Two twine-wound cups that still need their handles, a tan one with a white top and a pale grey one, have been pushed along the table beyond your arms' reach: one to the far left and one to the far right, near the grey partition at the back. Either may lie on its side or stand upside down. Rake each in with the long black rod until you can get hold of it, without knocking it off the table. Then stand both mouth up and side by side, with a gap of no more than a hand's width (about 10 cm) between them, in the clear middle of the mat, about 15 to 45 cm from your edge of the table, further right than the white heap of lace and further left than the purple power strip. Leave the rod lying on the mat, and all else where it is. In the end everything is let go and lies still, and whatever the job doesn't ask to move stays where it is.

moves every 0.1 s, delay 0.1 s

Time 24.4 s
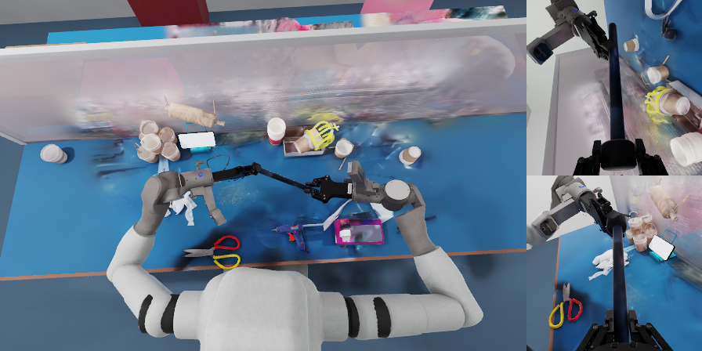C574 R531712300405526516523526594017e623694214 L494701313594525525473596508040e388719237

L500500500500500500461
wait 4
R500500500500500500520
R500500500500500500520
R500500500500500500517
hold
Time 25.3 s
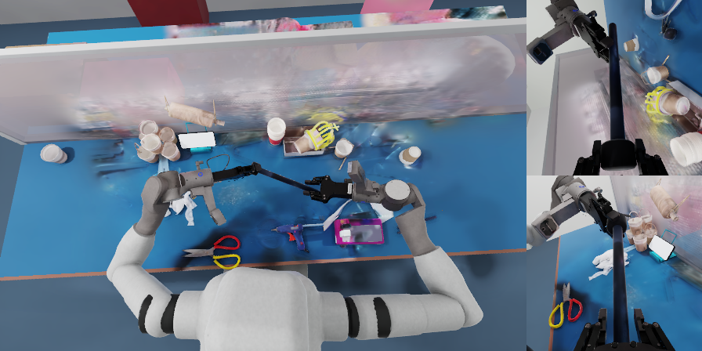C574 R531712300405526516523526594035e623694214 L494701313594525525473596508040e388719237

hold
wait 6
R507495501e501497499
R522482502e504489495
R532473502e505483493
R527477502e504485494
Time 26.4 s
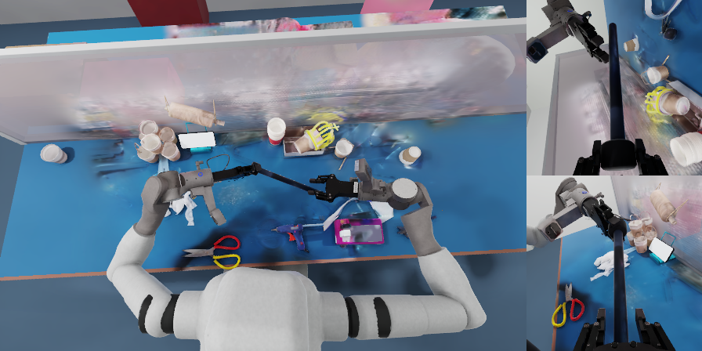C574 R538706300404525515522525594036e623692213 L494701313594525525473596508040e388719237

R513490501e502493497
R503499500
hold
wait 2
R505503507500503499500e499502500
R520508529503511497500e497510499
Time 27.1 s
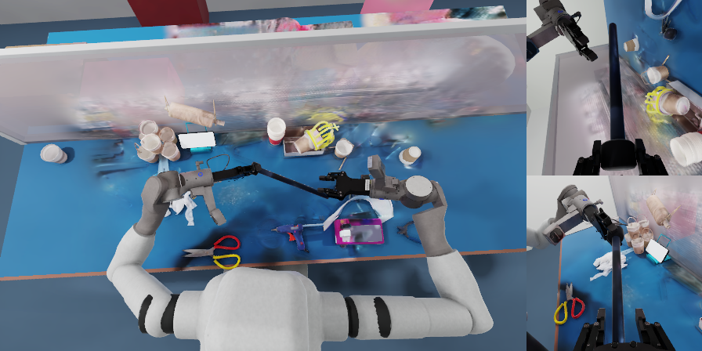C574 R541703301405526516523525594036e624690211 L494701313594525525473596508040e388719237

R543515558506523495500e493521498
R568521579507534495500e489531497
R594528586507542494500e484538497
R618537581504547493500e479543498
R634547565501550494500e475544500
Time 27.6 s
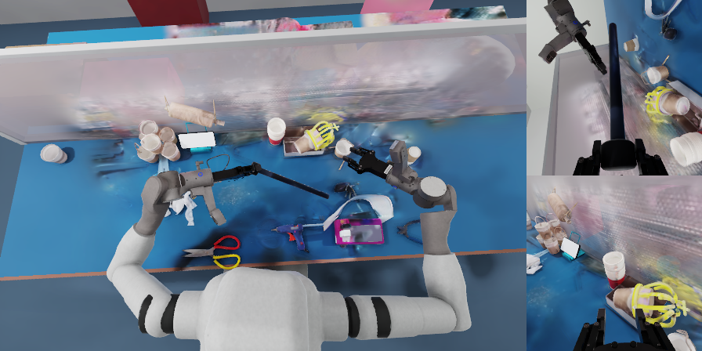C574 R582718338438534571577510563036e617704210 L494701313594525525473596508040e388719237

R638558543498549495500e472542502
R630570517495546496500e470539504
R612574497492541497500e470535505
R586571483491533498500e473528505
R559556480492524498500e479520505
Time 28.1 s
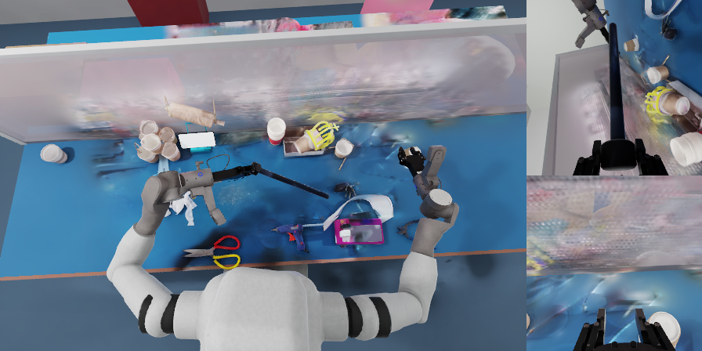C574 R644752344508546588599501490036e605722212 L494701313594525525473596508040e388719237

R532536485495514499500e487512504
R511513495498506500500e494505502
R503501500
R501498502
hold
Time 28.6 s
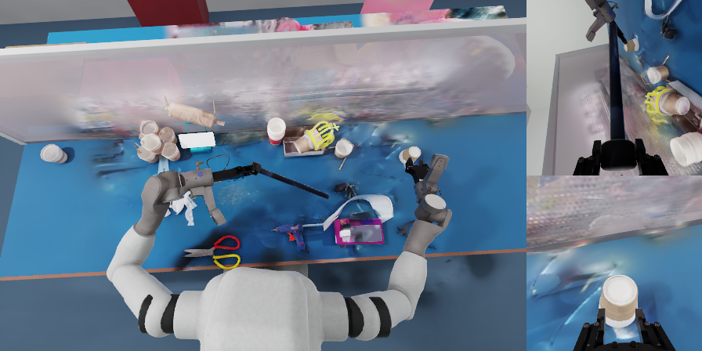C574 R652761340520550584597500477036e601726213 L494701313594525525473596508040e388719237

hold
hold
hold
R501503505500499500534
R503506510500499500534
R503506513500500501522
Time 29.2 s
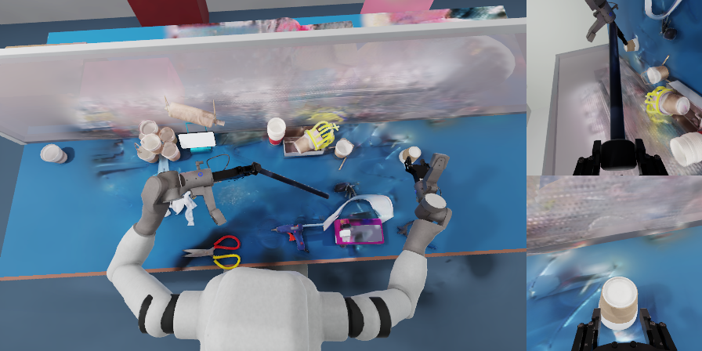C574 R652762341520550584597500478056e601726214 L494701313594525525473596508040e388719237

R501503510501500501505
R500500505
hold
R500504505
R501506511
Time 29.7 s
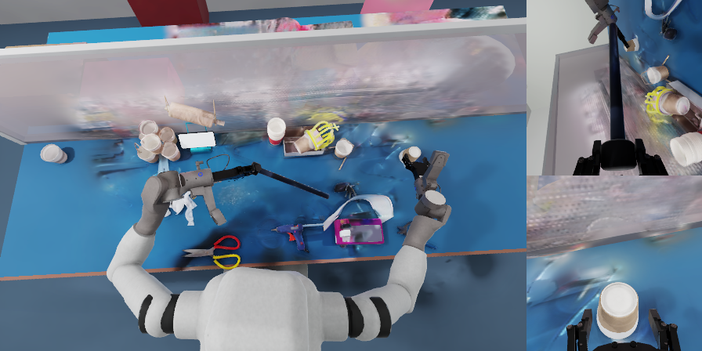C574 R653763344519550585597500477069e601725218 L494701313594525525473596508040e388719237

R501507513
R501506514
R502507514
R501506512
R500503507500500500460
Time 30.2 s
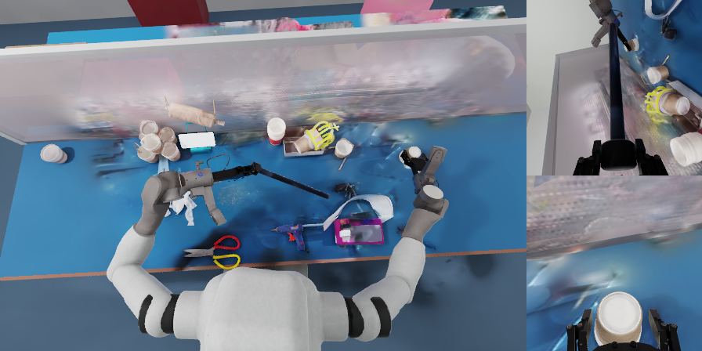C574 R655767351519550585597500477069e601725225 L494701313594525525473596508040e388719237

R499501503500500500460
R499500501500499500460
R499500500500500500460
R499500500500500500460
R499501500500500500460
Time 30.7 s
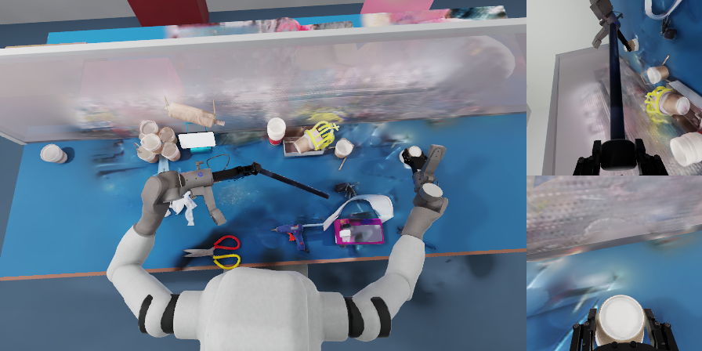C574 R655767351519549585597500478056e601724226 L494701313594525525473596508040e388719237

R499495500
R500489500
R501484500
R502483499
R501483500
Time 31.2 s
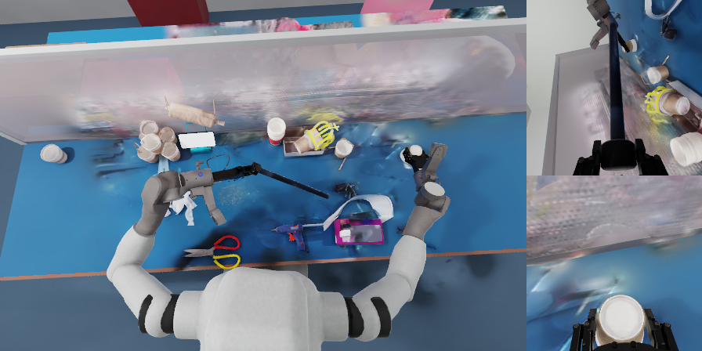C574 R654763351519550584598500478056e602724225 L494701313594525525473596508040e388719237

R501489500
R501489500
R501488499
R501483500
R501483500
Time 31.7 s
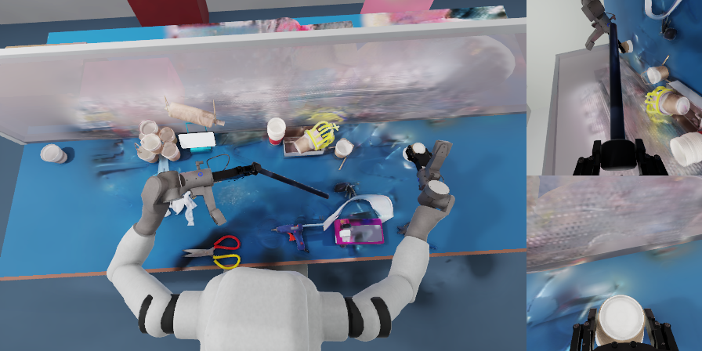C574 R654757351519550584598500478056e603723225 L494701313594525525473596508040e388719237

R501483500
R501489500
R501495500
hold
hold
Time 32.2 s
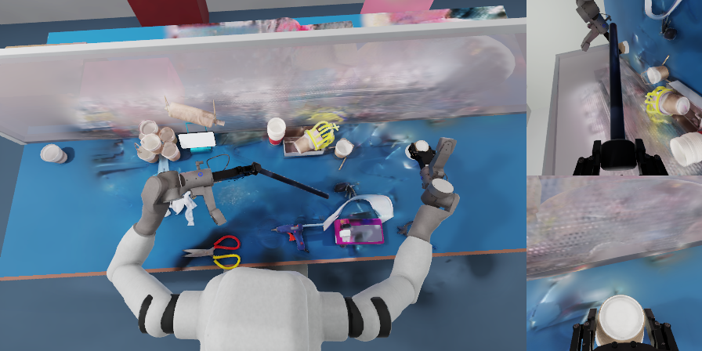C574 R654752351519550585597500478056e604722224 L494701313594525525473596508040e389721236

hold
L500494501499499496490e502503498
L499477505495497485490e508511492
L491456514491492470490e516521483
L469443526488486457490e523529472
L436444538485479449490e530533460
L397461548482472445490e536532451
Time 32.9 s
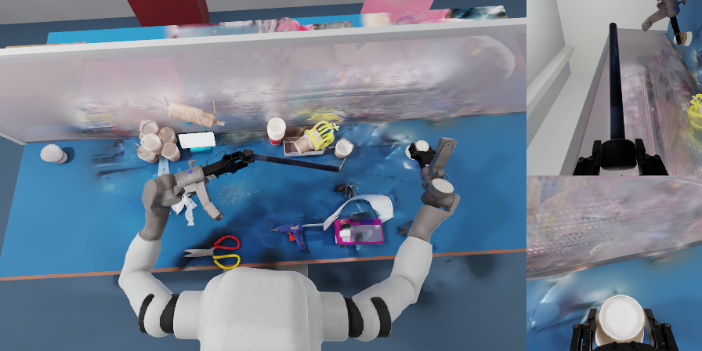C574 R655752351519550585597500478056e604722224 L483678322587476542531595492040e397729226

L359491547481465444490e539527442
L330529534480459447490e541519437
L393531514487474471490e525509460
L394548495488474476490e524503461
L362565475486464469490e530500453
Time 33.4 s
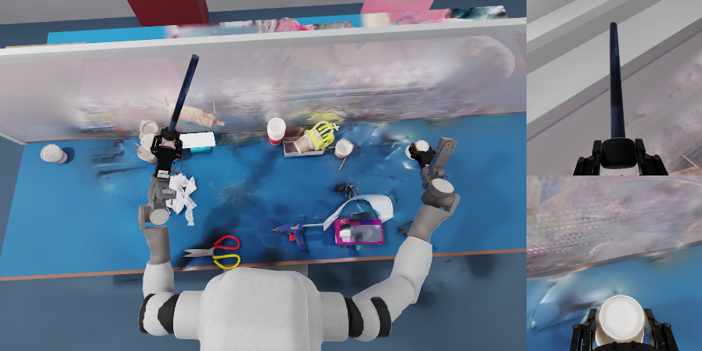C574 R655752351519550585597500478056e604722224 L419683337519449584589545507040e413738203

L401556479488474480490e522498465
L423552467490479486490e518496471
L420551458491476485490e519494472
L434547461491480488490e515494476
L476519482496493496490e506497489
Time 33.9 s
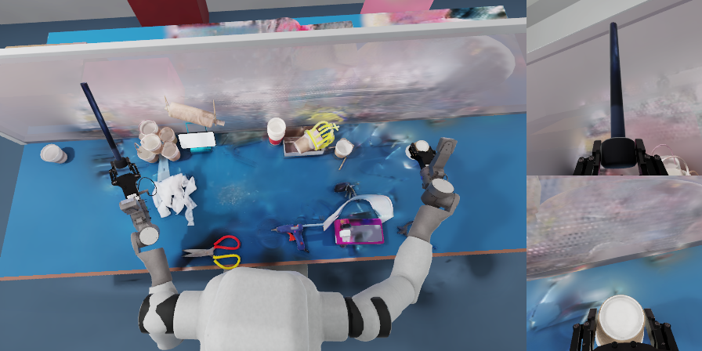C574 R655752351519550585597500478056e604722224 L372712322465470589589520542040e422737189

L495502495
L500498500
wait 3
L495500501500498498490e499501503
L480504504501494493490e496503510
L463509508501490487490e491506520
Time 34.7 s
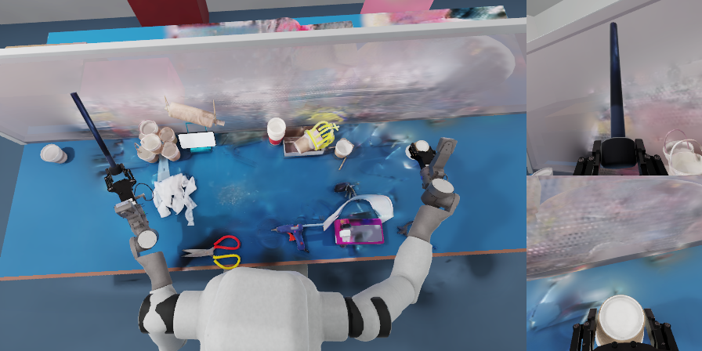C574 R655752351519550585597500478056e604722224 L367714321459472587587516546040e422737190

L450517512499486482490e487507530
L443524514498483477490e483507538
L443530516496482475490e480505545
L448533517493482474490e479502549
L457533516491484474490e478498551
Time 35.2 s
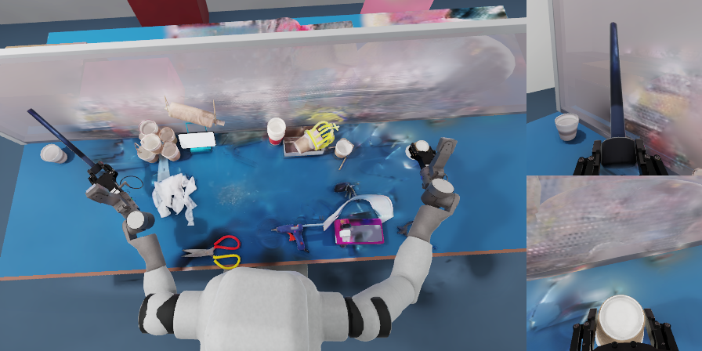C574 R655752351519550585597500478056e604722224 L339730327428505570569487572040e415739206

L467529515489486475490e478494550
L476523513488489478490e479490548
L484513512488493481490e481487544
L490507509488495484490e483486538
L493500506490497488490e485486531
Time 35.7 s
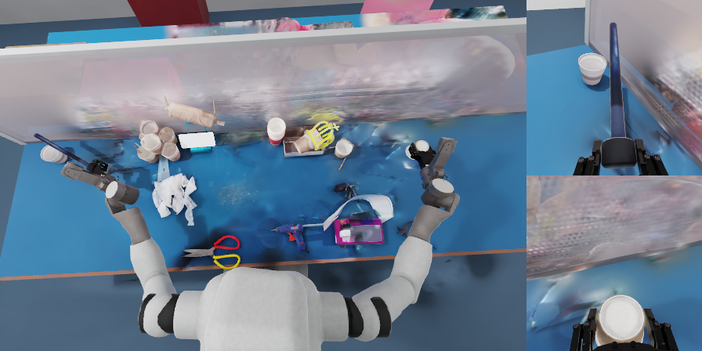C574 R655752351519550585597500478056e604722224 L328744331428548549547483586040e407735227

L496496505493499492490e489488523
L497495503496499496490e493492514
L498497502e496496506
hold
hold
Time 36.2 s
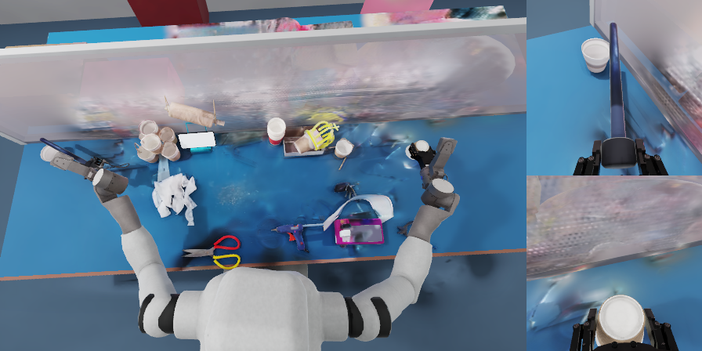C574 R655752351519550585597500478056e604722224 L327743333431557545545485588040e403731236

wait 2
L500503505499499500490
L500507509499498500490
L501509512500497500490
L501510512500497500490
L502511513500497499490
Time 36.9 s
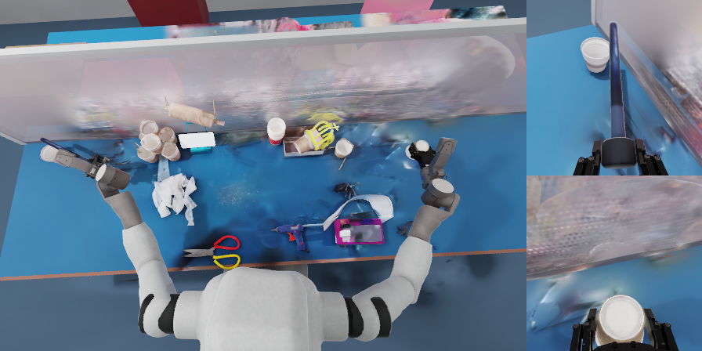C574 R655752351519550585597500478056e604722224 L327746336429557542542486590040e404730239

L502510512500497499490
L502507509
L502507509500498500490
L501509510500497500490
L502511513500497500490
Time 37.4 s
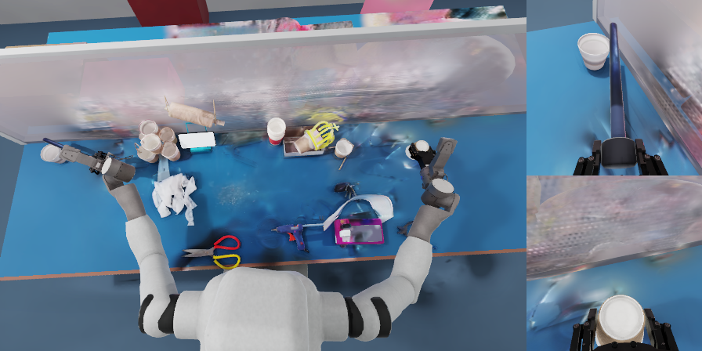C574 R655752351519550585597500478056e604722224 L327750341427557538537486592040e405728245

L502510513500497500490
L502510513500497499490
L502510513500498499490
L502507510
L503509506e507499508
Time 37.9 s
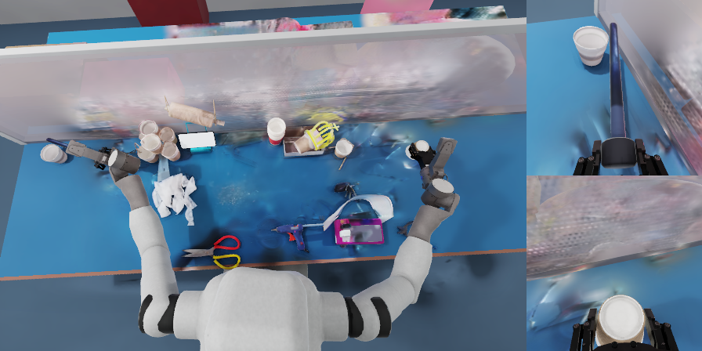C574 R655752351519550585597500478056e604722224 L327755346426558535533486593040e407726251

L502512504e507501505
L503517502
L501516501
L501516502
L502517502
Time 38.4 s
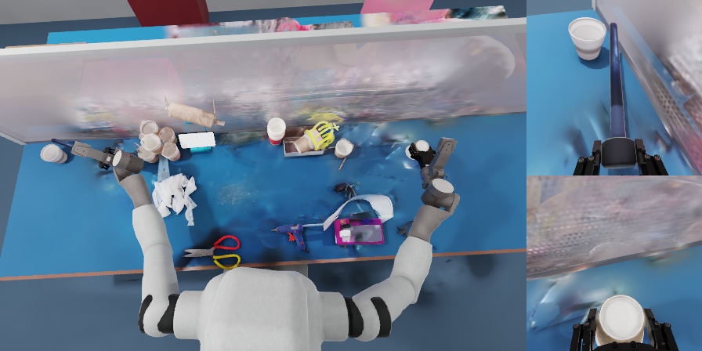C574 R655752351519550585597500478056e604722224 L328760347426558535533486593040e409726252

L503516502
L502515502
L502515501
L502515501
L502516501
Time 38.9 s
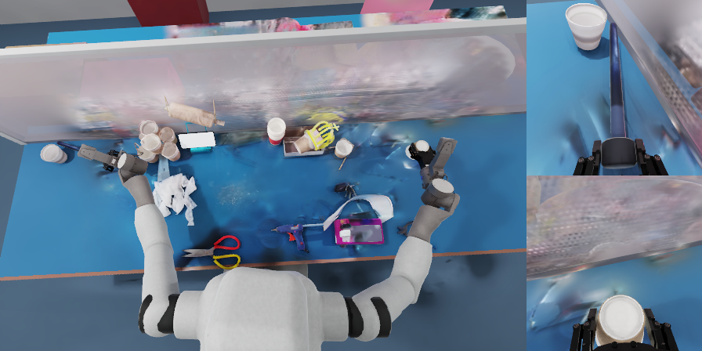C574 R655752351519550585597500478056e604722224 L328768348426558535533486593040e409726253

L502517501
L502514501
L496508498
L490502496
L486500494
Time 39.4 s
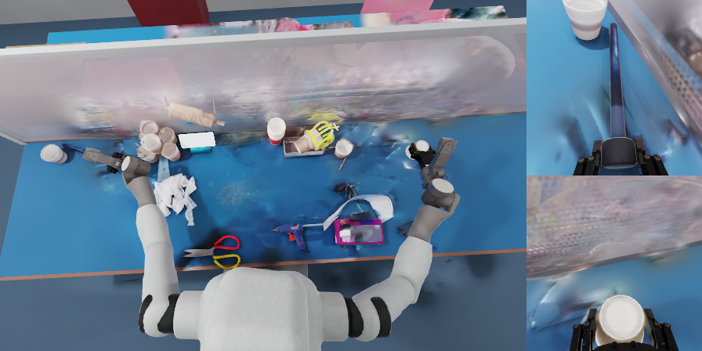C574 R655752351519550585597500478056e604722224 L327773348426558535533486593040e409726253

L485501493
L486502493
L488501489501495500490
L491501486503491500490
L493501487504490499490
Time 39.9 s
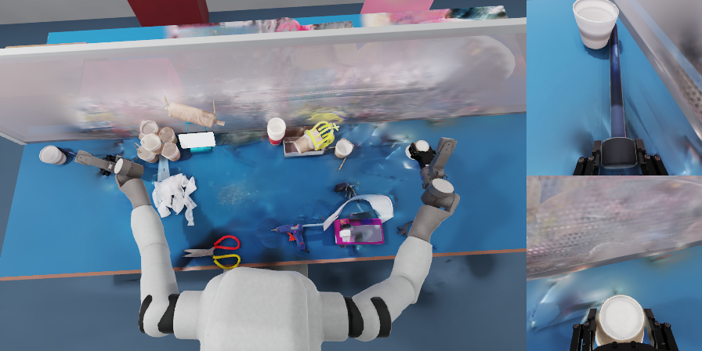C574 R655752351519550585597500478056e604722224 L320773343424557531527484595040e407725253

L495502490503491498490
L494501489503491499490
L494501488504490499490
L494502487504490499490
L495501489504491499490
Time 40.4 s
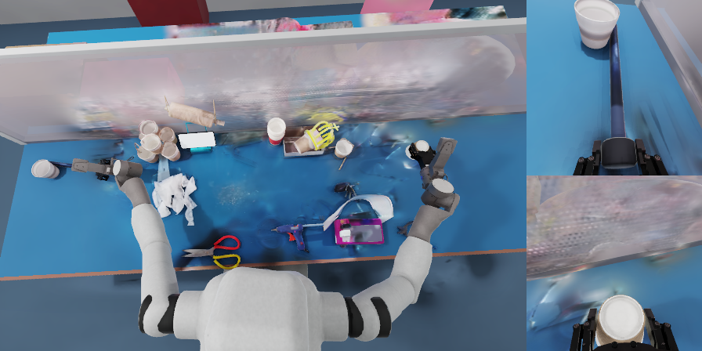C574 R655752351519550585597500478056e604722224 L316773337420556522512479597040e408724255

L497501488504491499490
L498501487504491499490
L498502486504491500490
L498502488504491500490
L498502487503491500490
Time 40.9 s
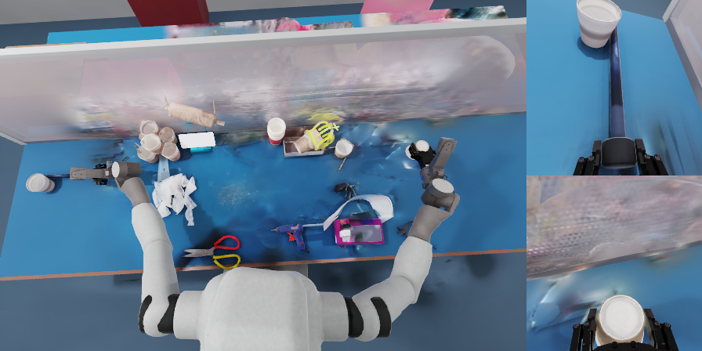C574 R655752351519550585597500478056e604722224 L314773330417555512495471596040e409724256

L497501487503491500490
L497501486504490500490
L498501487504491500490
L500501488503492500490
L500501489503492500490
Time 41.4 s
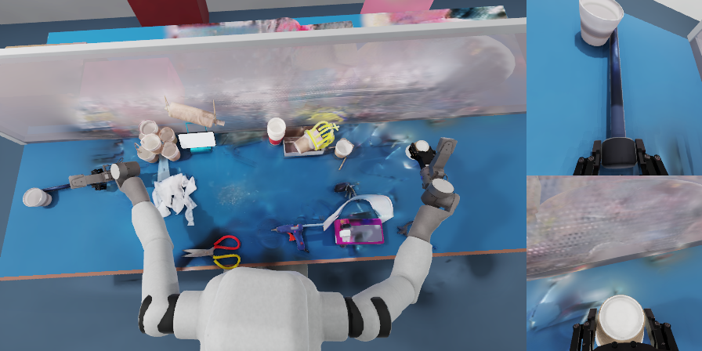C574 R655752351519550585597500478056e604722224 L312773324416554503481465592040e409723257

L501501490503493500490
L501501493502496500490
L501501493501496501490
L500502491501495501490
L501502492502495500490
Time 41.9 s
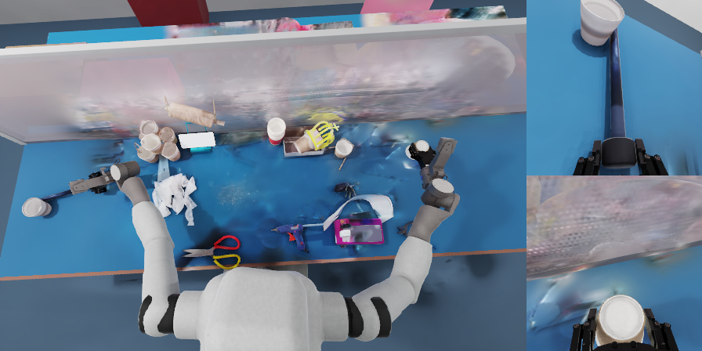C574 R655752351519550585597500478056e604722224 L312773319416553496471462588040e410723257

L501501494502495500490
L501501494502495500490
L501501497
L499497503
L497492508
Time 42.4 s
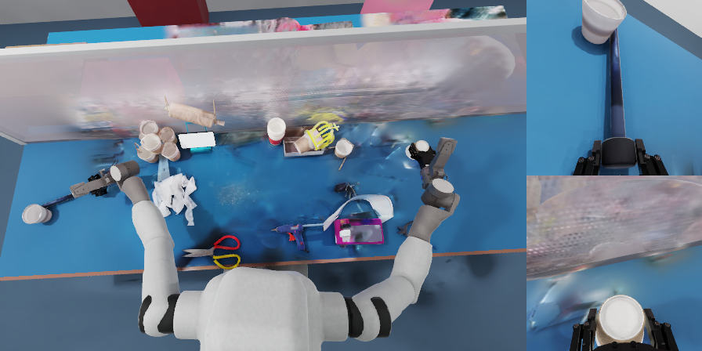C574 R655752351519550585597500478056e604722224 L312773317416554492466460585040e410722259

L495489511
L496490510
L498494506
L499498502
hold
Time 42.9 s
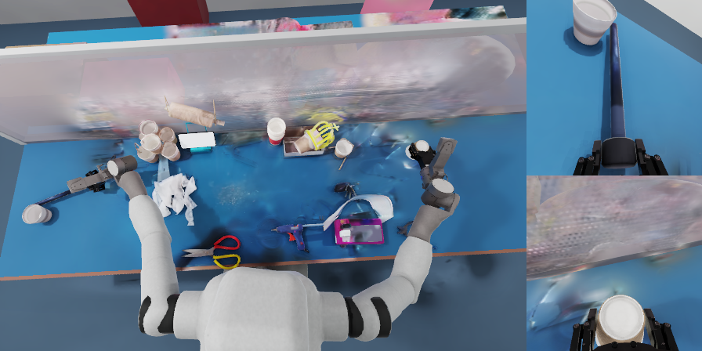C574 R655752351519550585597500478056e604722224 L311770320416554491465459585040e409718262

hold
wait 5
L501500502494506500490
L502501504488512498490
L503502504485513498490
L502501504486513498490
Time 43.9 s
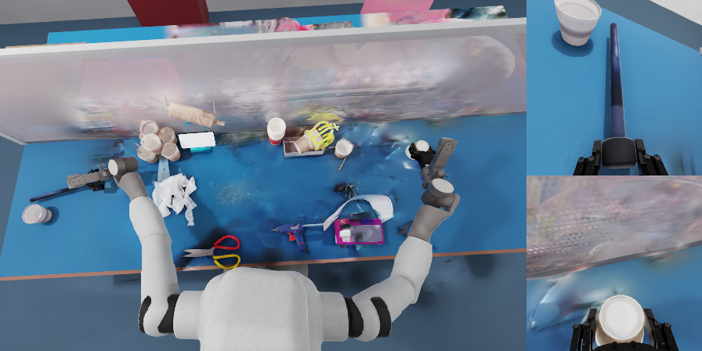C574 R655752351519550585597500478056e604722224 L311770322416554495475470592040e408719261

L502501504486513498490
L502501503487512498490
L501501502491508499490
L501500501492507499490
L502501502491509499490
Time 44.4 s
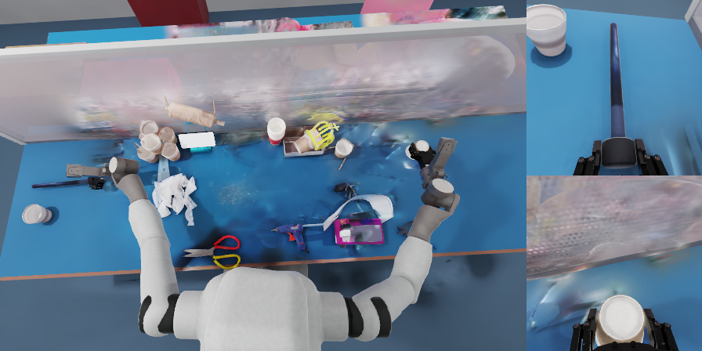C574 R655752351519550585597500478056e604722224 L312771324417556500494491599040e407721258

L501501502491509499490
L500502501495505499490
L500502500e504500503
L500504499e505501504
L503508500
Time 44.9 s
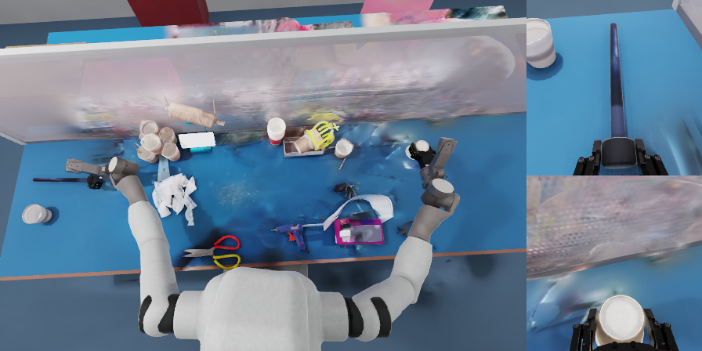C574 R655752351519550585597500478056e604722224 L312771325418557503503500600040e407722257

L502506500
L502505501
L502505500
L502505500
L502505500
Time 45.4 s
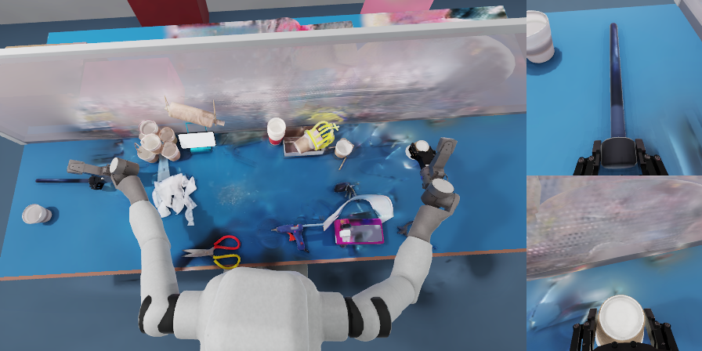C574 R655752351519550585597500478056e604722224 L312773325418557502503500600040e407722257

L502505500
L501503501500500500516
L501502501500500500516
L502501501500500500514
L502501500
